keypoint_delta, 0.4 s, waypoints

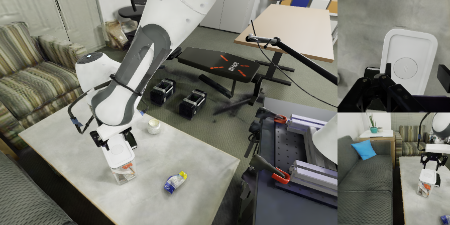R -198 541 434, 1 100 0, -78 1 -63, 69. Camera 777, 0 66 75, 100 0 0

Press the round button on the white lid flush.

R503491499511502511480499489
